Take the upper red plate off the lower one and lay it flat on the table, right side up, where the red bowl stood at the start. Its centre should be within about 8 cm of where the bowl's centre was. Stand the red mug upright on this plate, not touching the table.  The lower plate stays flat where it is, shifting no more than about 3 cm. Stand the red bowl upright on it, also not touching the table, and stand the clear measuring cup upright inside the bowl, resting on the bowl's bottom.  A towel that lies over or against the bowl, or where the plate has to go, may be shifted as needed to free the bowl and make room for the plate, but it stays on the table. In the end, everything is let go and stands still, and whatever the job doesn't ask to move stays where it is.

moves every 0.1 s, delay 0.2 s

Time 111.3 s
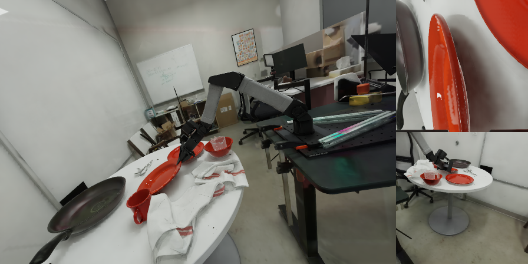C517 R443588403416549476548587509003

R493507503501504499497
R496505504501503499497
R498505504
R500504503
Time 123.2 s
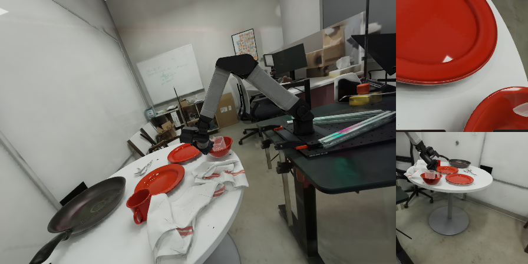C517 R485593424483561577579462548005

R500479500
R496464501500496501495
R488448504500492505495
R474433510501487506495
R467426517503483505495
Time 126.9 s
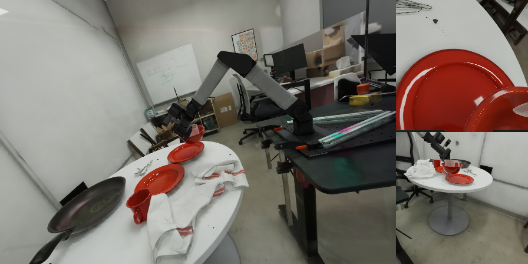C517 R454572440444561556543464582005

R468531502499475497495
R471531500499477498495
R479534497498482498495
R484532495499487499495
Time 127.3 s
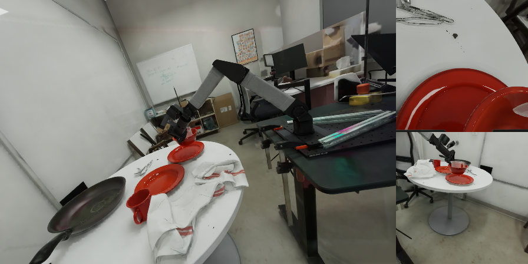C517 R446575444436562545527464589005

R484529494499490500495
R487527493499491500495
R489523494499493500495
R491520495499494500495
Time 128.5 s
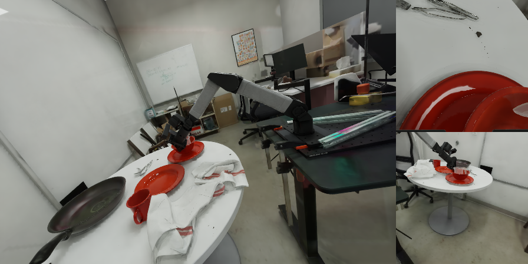C517 R440588444431563537517464592005

R497515495499496499495
R496515495499496499495
R497514495499496499495
R498509496499497500495
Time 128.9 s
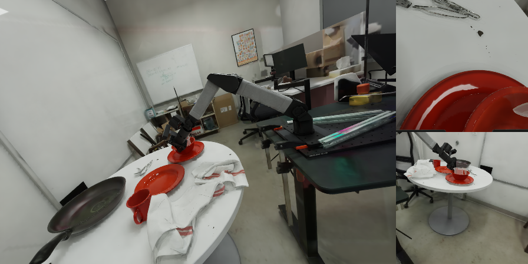C517 R440589444431563537516464592005

R498504497
R500503498
R500503498
R501503498
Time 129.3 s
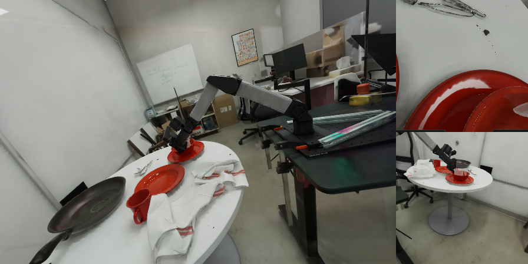C517 R440591444430563535514464592005

R501503499
R501503499
R501503499
R501503499
R501503499
R501503499
R501503499
R501499499
R501496499
R501496499500500499533
R501496499500500499533
R501496499500500499528
R500495500500500500506
R500495500
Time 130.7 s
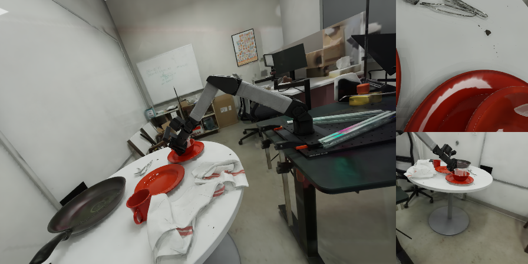C517 R440591443430563534513464592036

R500494500
R500494501
R499494501
R499487500
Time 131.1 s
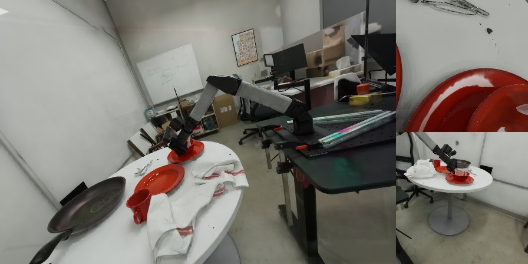C517 R440591443431564534513465593039

R498481499
R497469497
R494456494501501503500
R492443492502501505500
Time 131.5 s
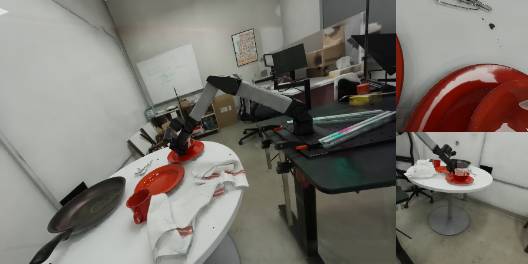C517 R441592443433566533512465593039

R488432492503501507500
R490431482502500508500
R495435473502499508500
R502449463499497505500
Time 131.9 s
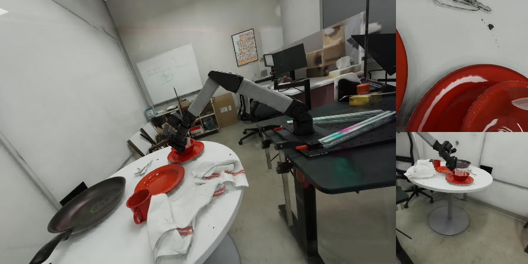C517 R441583441434568532510466593039

R510464456497495501500
R515480456495494498500
R517494454494493497500
R517500452493492497500
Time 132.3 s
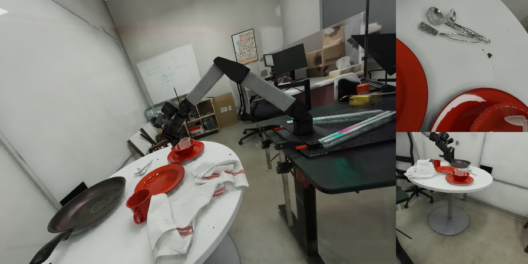C517 R441569430430566528507466594039

R517500448492490497500
R512497460494493498500
R511495459494493499491
R513495457493492499491
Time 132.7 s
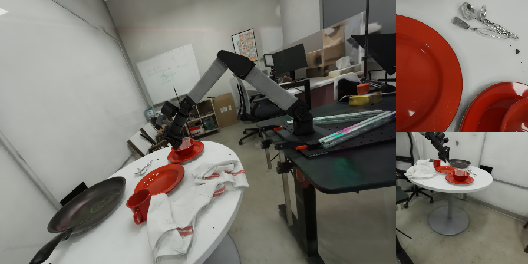C517 R444571419431570520498471596039

R516497450492491498500
R513496460494493499500
R513497459494493499500
R516498458493493498500
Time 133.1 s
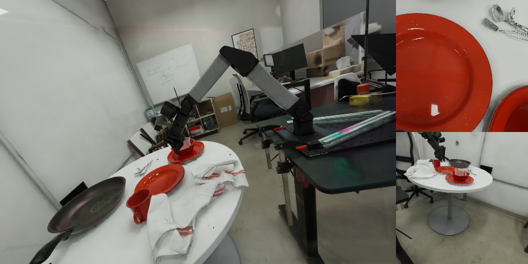C517 R447571406432572509488477597030

R518499452492491497500
R514497460494493498500
R514497459494493499500
R516498458493493498500
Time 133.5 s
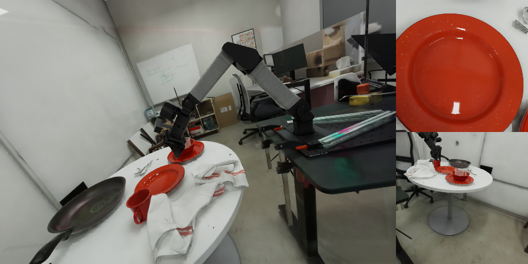C517 R449572396433574501481482596030

R518499452492491497500
R515498462494493498500
R516498461494493498500
R518498459493493498500
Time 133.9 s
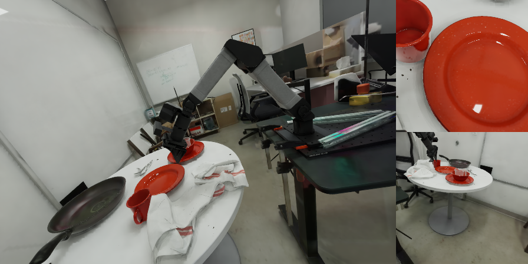C517 R451573384435576492473487595030

R519499452492492497500
R517498461494493497500
R517498461494493497500
R518499461493493497500
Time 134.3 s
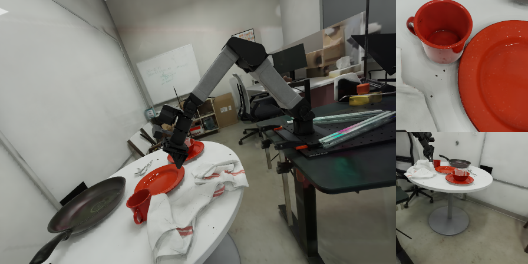C517 R453574373438577482465493593030

R519500454493492497500
R518500463494493497500
R516507463496496498500
R514514464497499498500
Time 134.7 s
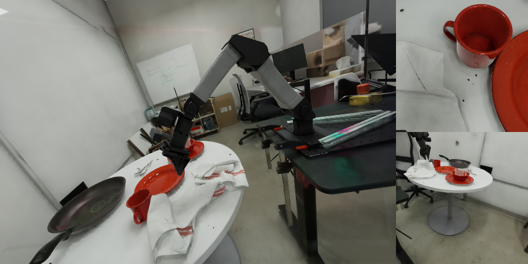C517 R456575359442577472456499590030

R512518465
R508529469499502497500
R505543478501503496500
R504551488502504494500
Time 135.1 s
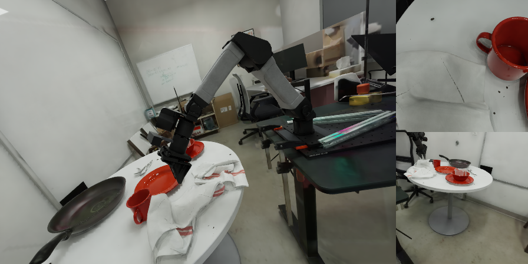C517 R457574349442574467452501588030

R505550494502504494500
R500532494502503496500
R497518492501503498500
R493510489
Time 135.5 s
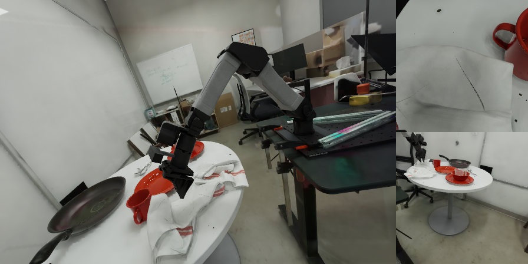C517 R456587344444576468453503588030

R490506488
R491506488
R492508489
R494509489
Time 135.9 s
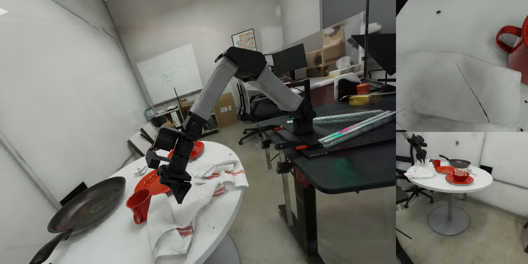C517 R452587341443575468453503588030

R495510490
R496510491
R496509491
R496509491
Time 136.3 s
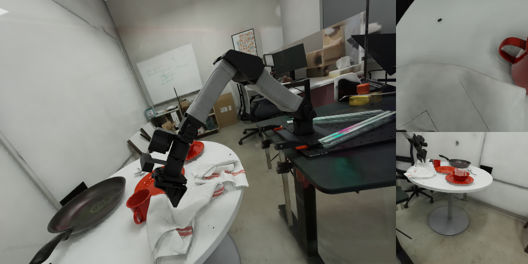C517 R450587339443576468454503589030

R496509491
R498509492
R500509494
R502510496
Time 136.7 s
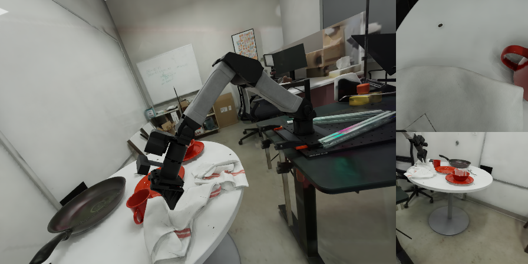C517 R447587337443576468454503589030

R503510496
R503510496
R503510496
R503509497
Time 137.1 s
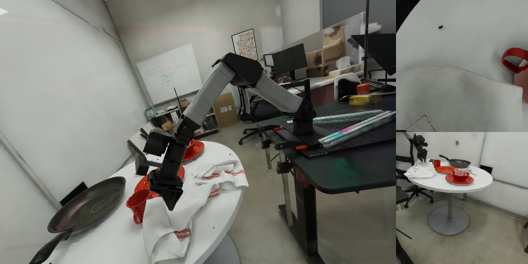C517 R447587337443576468454503589030

R501505499
R500502500
R500502500
hold
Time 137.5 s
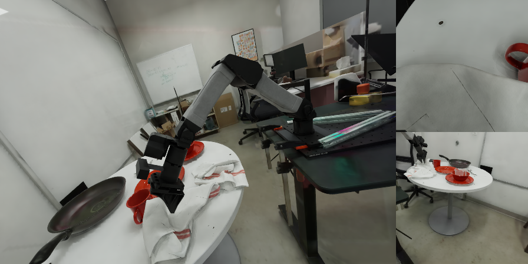C517 R448589336443577469455502589030

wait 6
R506500496500501500500
R511500492500502500500
R515500485500504500500
R519501480500504499500
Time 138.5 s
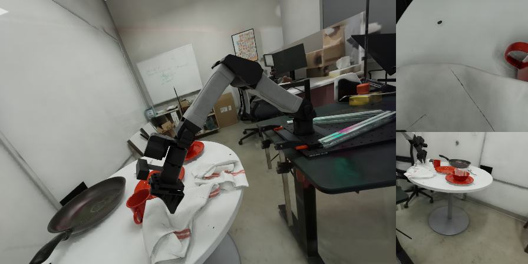C517 R447589336442576471456501590030

R514498484500504499500
R505494489
R498493495
R493493498
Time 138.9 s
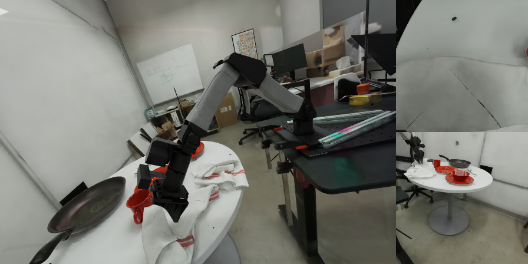C517 R451591328443577472458502591030

R490493496
R490495494
R492496493
R493496493
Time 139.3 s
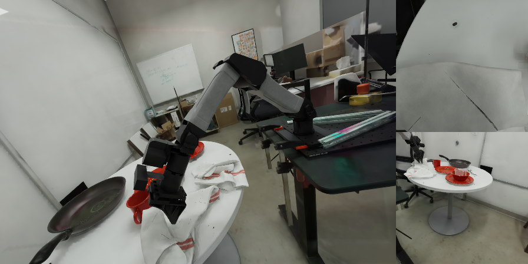C517 R449590328442577473459501591030

R494496494
R494497495
R494497495
R494497495
